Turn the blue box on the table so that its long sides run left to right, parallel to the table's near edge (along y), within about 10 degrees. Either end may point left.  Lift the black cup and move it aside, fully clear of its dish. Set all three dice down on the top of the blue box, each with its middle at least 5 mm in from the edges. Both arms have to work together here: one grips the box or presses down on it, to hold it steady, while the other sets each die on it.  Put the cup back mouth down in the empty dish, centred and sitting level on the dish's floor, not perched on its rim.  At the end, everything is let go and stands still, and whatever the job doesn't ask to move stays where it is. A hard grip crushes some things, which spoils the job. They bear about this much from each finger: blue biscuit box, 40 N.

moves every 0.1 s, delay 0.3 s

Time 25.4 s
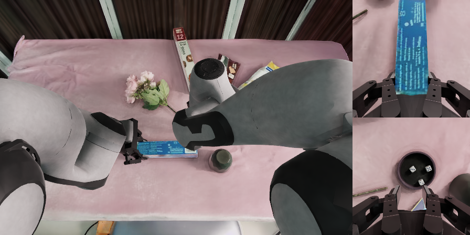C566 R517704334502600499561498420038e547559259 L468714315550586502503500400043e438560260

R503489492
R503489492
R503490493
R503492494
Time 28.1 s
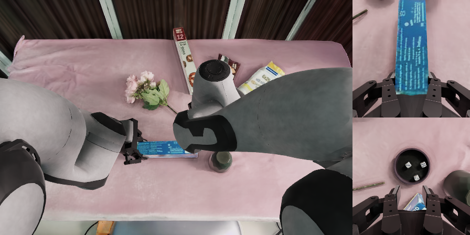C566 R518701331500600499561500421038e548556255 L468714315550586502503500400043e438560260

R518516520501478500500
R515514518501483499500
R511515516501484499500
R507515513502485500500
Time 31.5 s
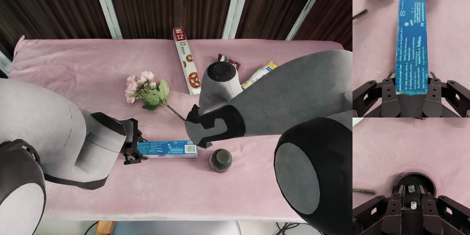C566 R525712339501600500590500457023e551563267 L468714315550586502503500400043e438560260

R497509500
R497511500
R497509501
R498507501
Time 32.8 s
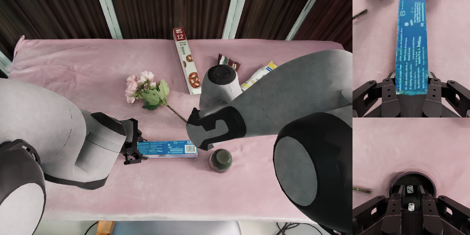C566 R525714338500600500592500462023e551564269 L468714315550586502503500400043e438560260

hold
hold
hold
hold
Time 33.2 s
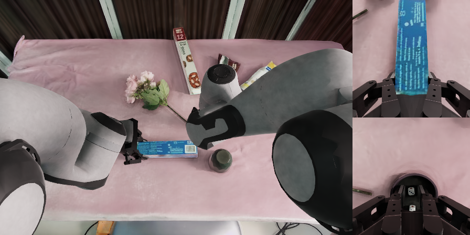C566 R525715338500600499593500462023e551565270 L468714315550586502503500400043e438560260

R499499499500500500477
R499499499500500500477
R500499499500500500480
R500499499500500500489
R501499500500500500490
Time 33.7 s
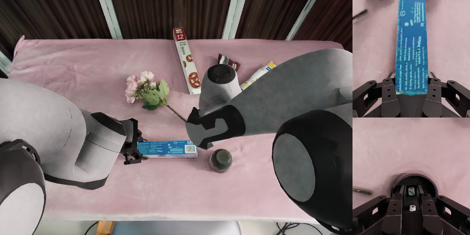C566 R524715338500600500593500462015e551565270 L468714315550586502503500400043e438560260

R501499499500500500490
R500499499500500500490
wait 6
R501499499
hold
R501495498
R502491497
R501480496
R501470496
R495457491499508499490
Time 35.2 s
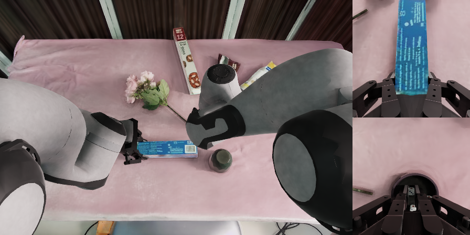C566 R524715339500600500593500463010e551565269 L468714315550586502503500400043e438560260

R490448487499515499490
R478454478499520499490
R469463471499523499490
R470476470499520499490
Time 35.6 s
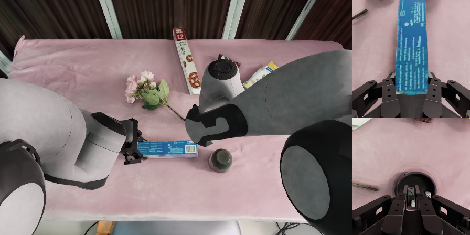C566 R524708339499600501592501460010e551562265 L468714315550586502503500400043e438560260

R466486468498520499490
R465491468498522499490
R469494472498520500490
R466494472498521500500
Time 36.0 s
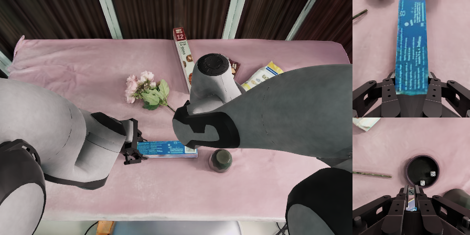C566 R516697334499600502584501445010e548556255 L468714315550586502503500400043e438560260

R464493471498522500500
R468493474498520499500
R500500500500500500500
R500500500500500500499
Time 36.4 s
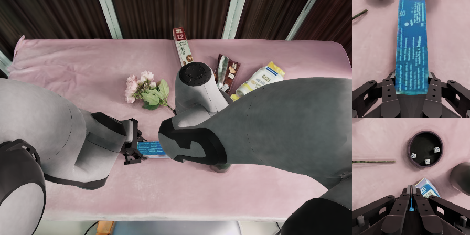C566 R505696327499600501573501432001e545555251 L468714315550586502503500400043e438560260

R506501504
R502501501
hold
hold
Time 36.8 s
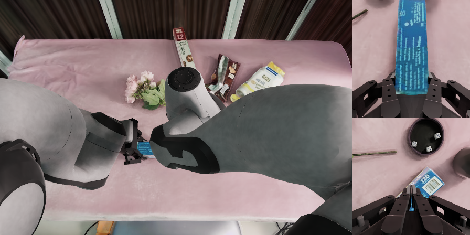C566 R501695324499600501569501428001e544554249 L468714315550586502503500400043e438560260

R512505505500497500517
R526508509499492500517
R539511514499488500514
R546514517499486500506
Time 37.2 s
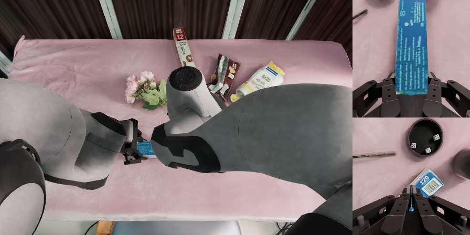C566 R502695325500600501569501428003e544554249 L468714315550586502503500400043e438560260

R542515516499487501500
R535520514499487501500
R526523512499488501500
R519524510500489500500
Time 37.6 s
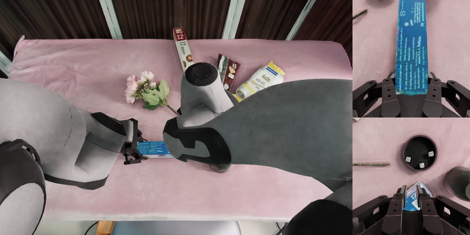C566 R513697328500600500577500436018e547554251 L468714315550586502503500400043e438560260

R511519508500492500500
R504519506500494500500
R500518506500494500500
R499518507500495500500
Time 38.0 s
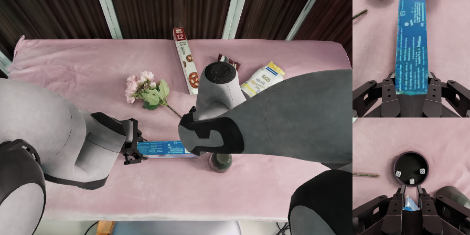C566 R522701330500600500583500445018e549556255 L468714315550586502503500400043e438560260

R499518507500495501500
R499515507500496501500
R499515508
R500514508
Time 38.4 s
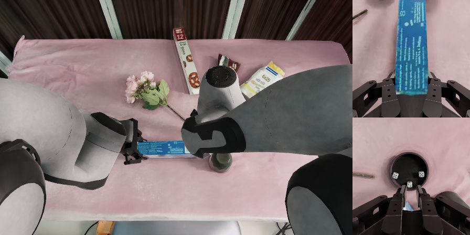C566 R523705330500600499586499449018e550557258 L468714315550586502503500400043e438560260

R500515508
R499514507
R499512507
R498509507
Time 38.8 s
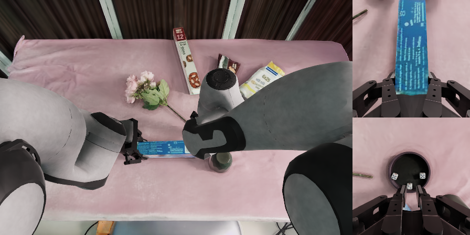C566 R523708330500600499587500452018e550559260 L468714315550586502503500400043e438560260

R498507507
R498506507
R498505507
R498505506
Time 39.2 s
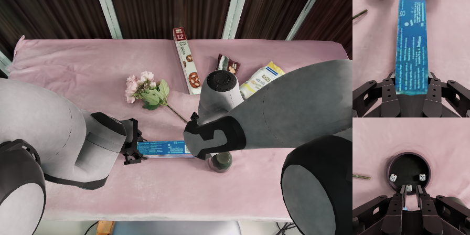C566 R523710330500600499588500452018e550560262 L468714315550586502503500400043e438560260

R498504504
R498503502
hold
hold
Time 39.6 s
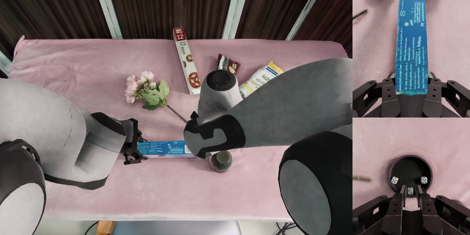C566 R523711331500600499588500453018e550561263 L468714315550586502503500400043e438560260

hold
R500498499
R501498499
R501498499
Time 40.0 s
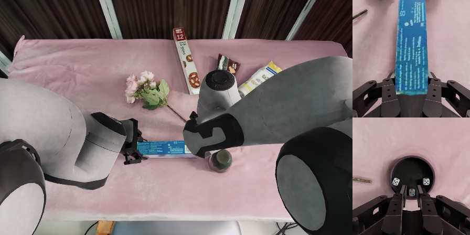C566 R522712332499600499588500453018e550561265 L468714315550586502503500400043e438560260

R501498499
R501498499
R501498499
R501498499
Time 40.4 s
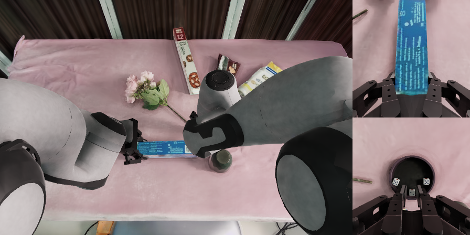C566 R522712332499600499588500452018e550561265 L468714315550586502503500400043e438560260

R501500499500498499500
R501502499500496499500
R501504499500497499500
R501506499
R500508499
R500510499
R498509498
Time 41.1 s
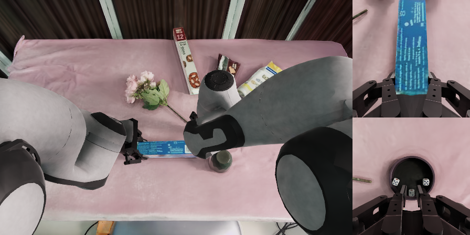C566 R523712332500600500589500454018e550561265 L468714315550586502503500400043e438560260

R497508496
R497507497
R498506497
R499506498
